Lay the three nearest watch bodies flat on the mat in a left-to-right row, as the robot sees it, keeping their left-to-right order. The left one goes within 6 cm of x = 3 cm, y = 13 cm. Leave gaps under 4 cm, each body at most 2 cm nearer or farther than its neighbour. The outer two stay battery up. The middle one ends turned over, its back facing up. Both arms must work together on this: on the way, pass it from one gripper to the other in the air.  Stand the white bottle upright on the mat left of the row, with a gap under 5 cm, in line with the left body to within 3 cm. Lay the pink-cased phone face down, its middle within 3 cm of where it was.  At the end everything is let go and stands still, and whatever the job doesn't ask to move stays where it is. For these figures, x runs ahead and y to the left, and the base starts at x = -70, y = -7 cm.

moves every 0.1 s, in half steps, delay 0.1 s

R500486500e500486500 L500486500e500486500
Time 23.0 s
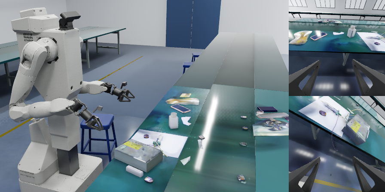C520 R435700639574563474500462407089e295689685 L478694755590533470469498405089e325686801 E500544

R499478504e498472501 L501472504e501472502
R499466504e498460501 L501460504e501460502
R499462503e498456501 L501456504e500456500
R499460503e498454501 L499456504e500454500
R499460504e498454501 L499456503e498454501
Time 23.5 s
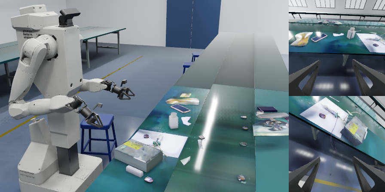C520 R435694638573563474500462407089e295684685 L478688755590533470469498405089e325681801 E500544

R499460504e499454503 L501456502e501454502
R499460503e499454503 L501454502e501454502
R499460503e498454501 L501454504e501454502
R499460504e498454501 L501454504e501454502
R499460504e498454501 L501454502e501456502
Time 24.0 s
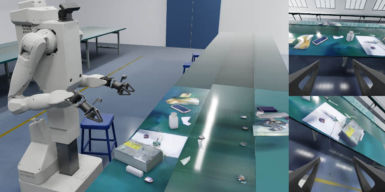C520 R435685638573563474500462407089e295675685 L478679755590533470469498405089e325672801 E500544

R499460504e498454501 L501454502e500454500
R499460503e498454501 L501456502e500454500
R499460503e498454501 L499456504e500454500
R499460504e499454503 L499454504e501454502
R499460504e499454503 L501454502e501456502
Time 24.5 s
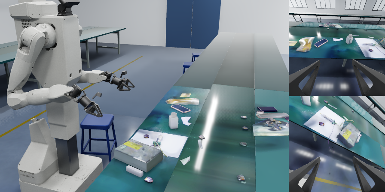C520 R435676638573563474500462407089e295666685 L478670755590533470469498405089e325663801 E500544

R499460504e498454501 L501454502e501456502
R499460503e498454501 L501456504e500456500
R499460503e498454501 L501456504e500454500
R499460504e498454501 L501454502e500454500
R499460504e498454501 L501454502e501454502
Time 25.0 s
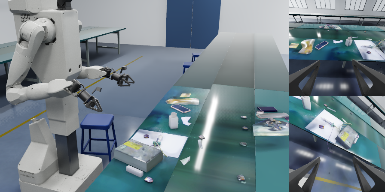C520 R435668638573563474500462407089e295658685 L478662755590533470469498405089e325655801 E500544

R499460504e499454503 L501454502e501454502
R499472503e499466503 L501466502e501466502
R499486504e498480501 L499480503e500480500
R499496504e498492501 L499494504e498492501
Re498496501 L501498504e501496502
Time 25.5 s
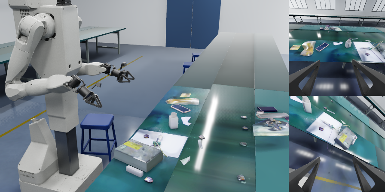C520 R435662638573563474499462407089e295652685 L478656755590533470469498405089e326649801 E500544

R499502504e498496501 Le501496502
Re498496501 Le501496502
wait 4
B504503500
B508506500
B512509500
B515512500
B516513500
B516513500
B516513500
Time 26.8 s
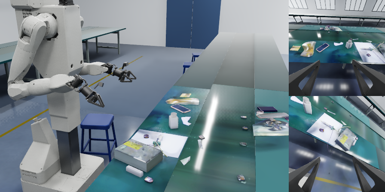C520 R440662640573563474500462407089e299652687 L482656757590533470469497405089e329649803 E500544

B516513500
B516512500
B516512500
B516512500
B516513500
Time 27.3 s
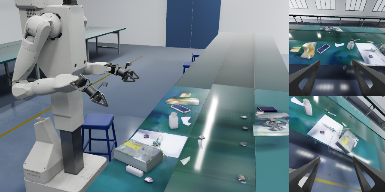C520 R446662642573563474500462407089e305652689 L488656759590533470469497405089e335649805 E500544

B516513500
B516513500
B517513500
B517512500
B517512500
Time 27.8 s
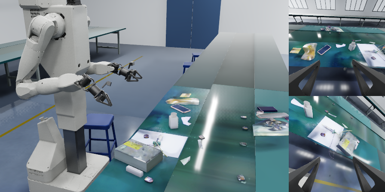C520 R451662644573563474500462407089e311652691 L494656761590533470469497405089e341649807 E500544

B516513500
B516513500
B516513500
B516513500
B516512500
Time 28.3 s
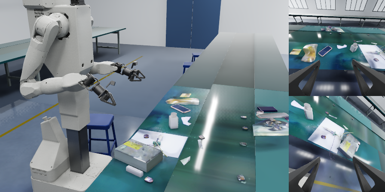C520 R457662646573563474500462407089e316652693 L499656763590533470469497405089e346649809 E500544

B516512500
B516512500
B516513500
B516513500
B516513500
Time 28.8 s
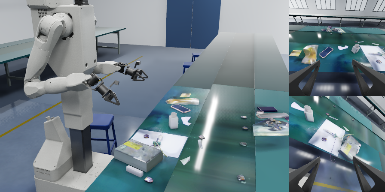C520 R463662648573563474500462407089e322652695 L505656765590533470469497405089e352649811 E500544

B516513500
B516512500
B516512500
B516512500
B517513500
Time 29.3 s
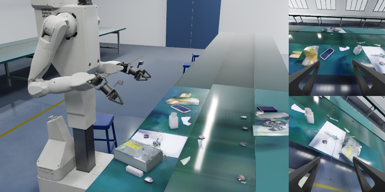C520 R468662650573563474500462407089e328652697 L511656767590533470469497405089e358649813 E500544

B517513500
B517513500
B516513500
B516513500
B516513500
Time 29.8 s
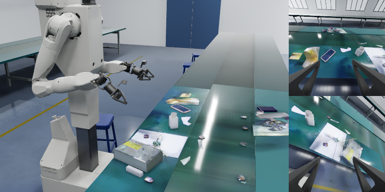C520 R474662652573563474500462407089e333652699 L517656769590533470469497405089e364649815 E500544

B516512500
B516512500
B516512500
B516513500
B516513500
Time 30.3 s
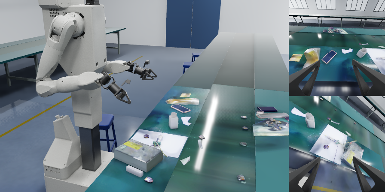C520 R480662654573563474500462407089e339652701 L522656771590533470469497405089e369649817 E500544

B516513500
B516513500
B516512500
B516512500
B517512500
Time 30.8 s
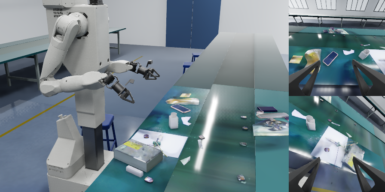C520 R485662656573563474500462407089e345652703 L528656773590533470469497405089e375649819 E500544

B517513500
B517513500
B516513500
B516513500
B516513500
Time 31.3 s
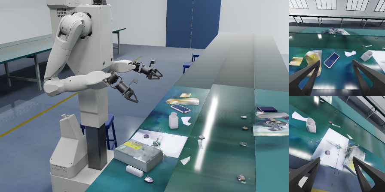C520 R491662658573563474500462407089e351652705 L534656775590533470469497405089e381649821 E500544

B516512500
B516512500
B516512500
B516513500
B516513500
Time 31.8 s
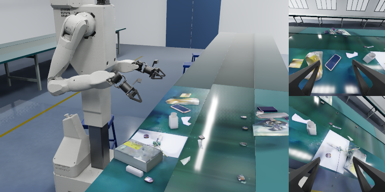C520 R497662660573563474500462407089e356652707 L539656777590533470469497405089e386649823 E500544

B516513500
B516513500
B516512500
B516512500
B516512500
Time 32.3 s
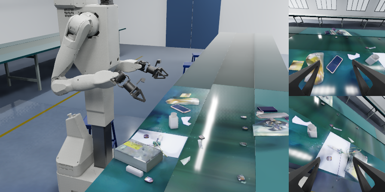C520 R503662662573563474500462407089e362652709 L545656779590533470469497405089e392649825 E500544

B517513500
B517513500
B517513500
B516513500
B516513500
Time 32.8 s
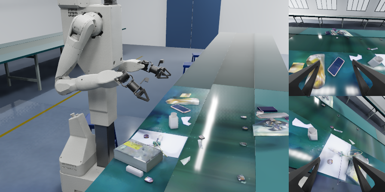C520 R509662664573563474500462407089e368652711 L551656781590533470469497405089e398649827 E500544

B516513500
B516513500
B516513499
B516513499
B516513500
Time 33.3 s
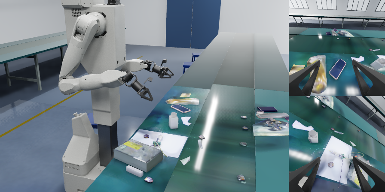C520 R514662666573563474500462407089e373652713 L556656783590533470469497405089e403649829 E500544

B516513500
B516513499
B517513500
B517513502
B517513502
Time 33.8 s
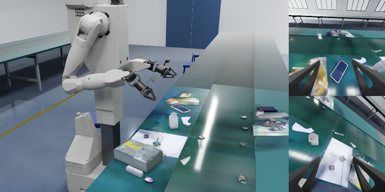C520 R519662668573563474499462407089e379652715 L562656784589533470469497405089e409649831 E500544

B517513501
B516513500
B516513500
B516513500
B516513500
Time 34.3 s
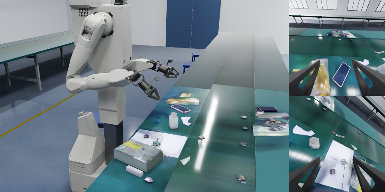C520 R525662670573563474500462407089e385652717 L568656787590533470469497405089e415649833 E500544

B517513500
B517513500
B517513500
B516513500
B512510500
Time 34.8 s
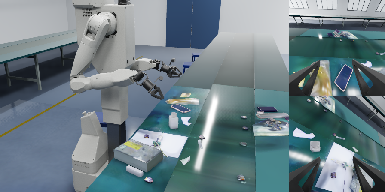C520 R531662672573563474500462407089e390652718 L574656789590533470469497405089e420649835 E500544

B508507500
B505504500
hold
hold
hold
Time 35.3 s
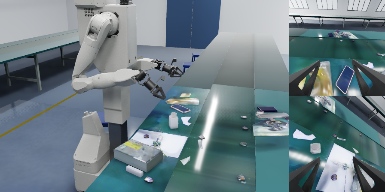C520 R533662673573563474500462407089e393652718 L576656790590533470469497405089e424649838 E500544

hold
R504502511499494503500 L501498504503510501500
R510508522496488506500 L503498508503520501500
R518516538491478510500 L506498517507530502500
R514510521492486507500e511502494 L507498519509526501500
R515512524493482509500e516504497 L506500517509530501500
R512506515497490503500 L503500514507526502500
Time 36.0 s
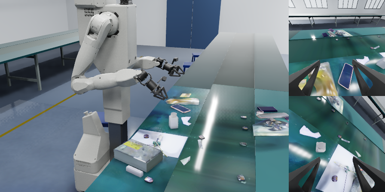C520 R536665679572566479513457410089e393652713 L576656792580535452449500414089e429648851 E500544

R527522558493470511500 L505500513507530502500
R518514532490480508500 L505498515506526500500
R528524556486466515500e530504458 L509498520509532501500
R520512527489480510500e528506496 L508496516507528502500
R532524561489466512500 L510496516509534501500
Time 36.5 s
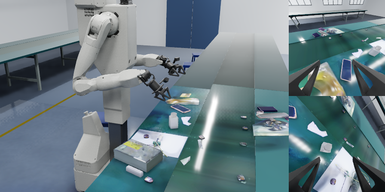C520 R541671692568573492538456419089e398653708 L576657794565540435429501430089e439644868 E500544

R522512533492480507500 L512494517508528499500
R529524553488466515500e544504461 L511496519508532499500
R524510519488482508500e534506494 L510496518506526500500
R534522560489466512500 L509498518507532502500
R521512535492480507500 L508496516506528500500
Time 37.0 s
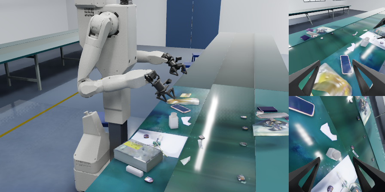C520 R546676704562578500559454434089e407655702 L576657798545544422413502451089e452638883 E500544

R529524553488466513500e553502471 L514494521508534499500
R523512517489482506500e538504493 L512494515506526500500
R533524558489468512500 L514496521509536501500
R538530573483458519500 L510498522511544502500
R531524559486464515500 L511496519509538501500
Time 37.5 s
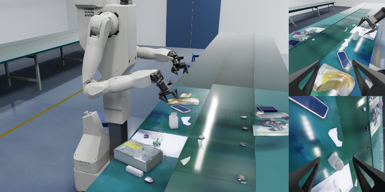C520 R551684720550586510580458456089e417655698 L576658801518548414402502480089e467630893 E500544

R543514544485468512500e580498480 L523490530510540499500
R532510525488478508500e558498490 L515490520506526498500
R532522555489470512500 L515494520509534501500
R524512538492478507500 L510494516504522501500
R532520555489468512500 L512498517507530502500
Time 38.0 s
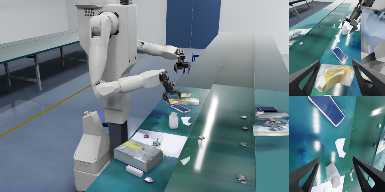C520 R557690732538592512592464482089e434655694 L577658806494553416400501508089e483622898 E500544

R528510532490478508500 L515488514504518499500
R536524555486466514500 L518488515506526498500
R547526575484456516500 L514488514504524499500
R553538598481446524500 L510496511504522501500
R563530601482446521500 L514490510504512499500
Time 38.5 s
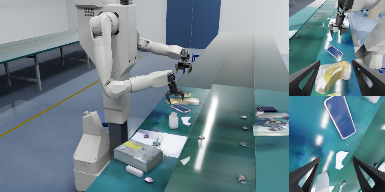C520 R563699747521597511596478516089e453652698 L578658809476555420404499528089e493619898 E500544

R565528602479444520500e644460560 L512490509504512499500
R559532596480446522500e635454565 L506496506502506499500
R555532589482446521500e628448574 L505498502e512478511
R543530561488466513500 Le510476516
R530524538495486504500 L499498504
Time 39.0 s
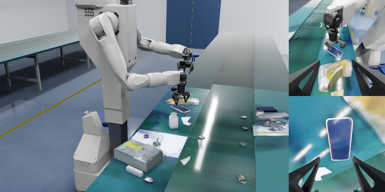C520 R574708768501600500582499557089e478646710 L579657810472556422405499533089e497618898 E500544

R511522513 L503496503
R496528495 L503496501
R496516495e511492488
R499508498e512490485 Le507484508
R504502492 Le507484508
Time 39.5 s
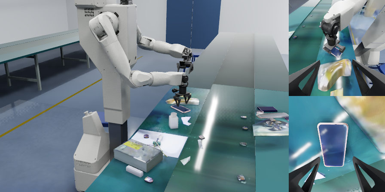C520 R574713772500600501581500559089e483643714 L580657810473556422405499533089e498616900 E500544

R511494490 L501496502
R504496494 L503496501
hold
hold
hold
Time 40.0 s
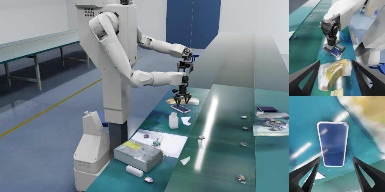C520 R575713770501600500582499558089e484643713 L580657810473557422406499533089e498614900 E500544

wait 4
R496512495
R492524488
R491536486
R490544489
R492534494
R494518500
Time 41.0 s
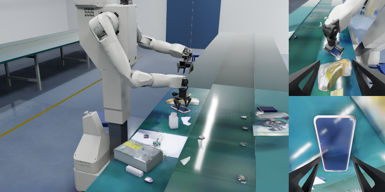C520 R574720766501600500582499557089e483643712 L580657810473557422406499533089e499614901 E500544

R498508505 Le505486507
R500504506e509492497 Le505486507
R498500507500500500460e509492497 L501496502
R499500504501500502460 L503496501
R501500502501500502460 L497498499
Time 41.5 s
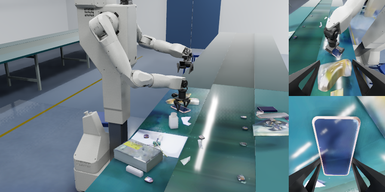C520 R574721768501600500582499558078e484643712 L580657810473557422405499533089e499613901 E500544

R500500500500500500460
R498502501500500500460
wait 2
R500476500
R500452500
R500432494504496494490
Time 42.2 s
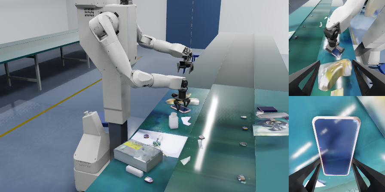C520 R573719767500600499582501558078e482643709 L580657810473557422405499533089e499613901 E500544

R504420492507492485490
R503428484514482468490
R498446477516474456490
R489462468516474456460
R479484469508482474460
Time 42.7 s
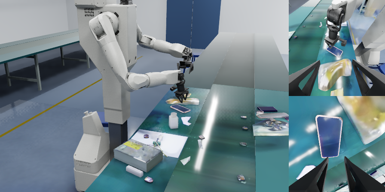C520 R576702766528595515568470567027e476644696 L580657810473557422405499533089e499613901 E500544

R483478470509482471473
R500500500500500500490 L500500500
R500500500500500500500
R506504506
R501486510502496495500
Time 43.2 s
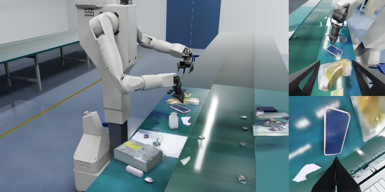C520 R575703764536591520561461569000e469645688 L580657810473557422405499533089e499613901 E500544

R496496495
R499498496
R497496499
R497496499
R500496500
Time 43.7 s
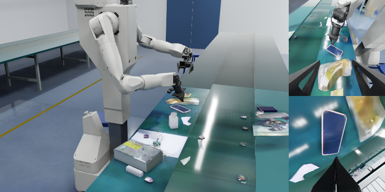C520 R575703763535592519561462569000e470645689 L580657810473557422405499533089e499613901 E500544

hold
R498504505494506513540
R495512510488510525540
R500516523486514532540
R506508534486516532540
R506510530487516534540
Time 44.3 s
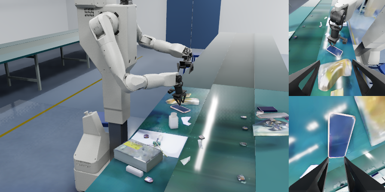C520 R572708763515599506573485567055e475644696 L580657810473557422405499533089e499613901 E500544

R504514524487516534534
R504522518492510520517
R505528515498504505506
R501526508
R494530500
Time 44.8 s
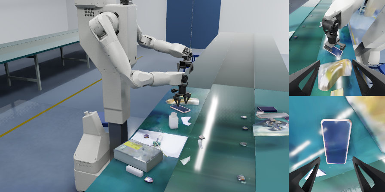C520 R573713767501600499579500562088e484642708 L580657810473557422405499533089e499613901 E500544

R496518501
R498510501e507492495
R499502504e508492493
hold
R508494497
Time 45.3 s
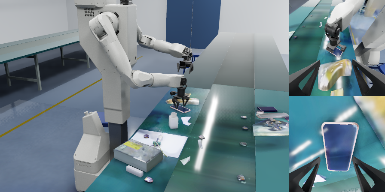C520 R572717768500600499578501563088e484642708 L580657810473557422405499533089e499613901 E500544

R506496498
hold
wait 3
R505498502502500499500
R510500503504500501500
R507502502
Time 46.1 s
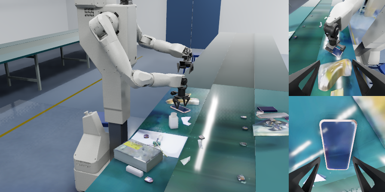C520 R573717767500600500579500561088e484642708 L580657810473557422405499533089e499613901 E500544

R503502501
R500508506
R498514507
R498516505
R497514503
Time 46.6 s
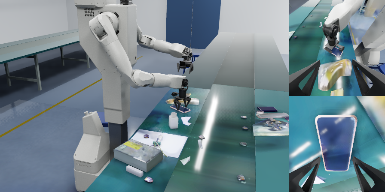C520 R574719767500600501579499561088e485641709 L580657810473557422405499533089e499613901 E500544

R498508505
R498506505
R498502505
R497500503e504496494
R497498503
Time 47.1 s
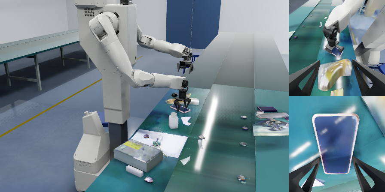C520 R574721767500600501579499561088e485641710 L580657810473557422405499533089e499613901 E500544

hold
R504496499
hold
hold
hold
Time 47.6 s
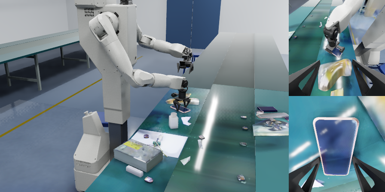C520 R574721768500600501579499562088e486641709 L580657810473557422405499533089e499613901 E500544

hold
R498500501
R498502501
R498502501500500500460
R496502501500500500460
R498500501500500500460
R498500501500500500460
R498500501500500500460
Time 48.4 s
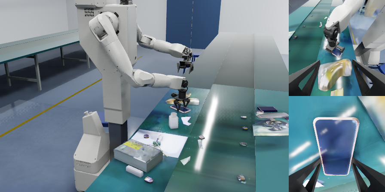C520 R574721768500600501579499562078e485641709 L580657810473557422405499533089e499613901 E500544

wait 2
R500474500
R500446500
R499428492505494490490
R507420491511488477490
R505434479515482465490
